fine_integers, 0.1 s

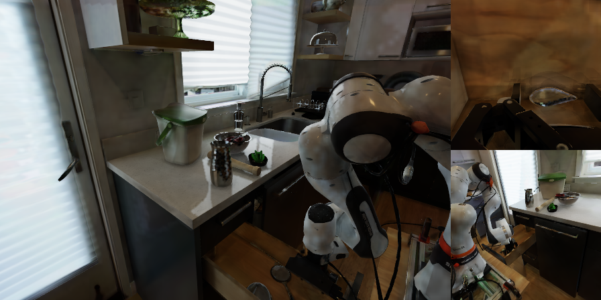R 303 34 -302, -1 -17 -99, 100 -3 -1, 72. Camera 170 666 428, 62 -70 -36, -75 -66 1
30301,3367,-30155,21674,21045,-1934,7236

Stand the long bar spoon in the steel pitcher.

30336,3384,-30031,21673,21045,-1935,3074
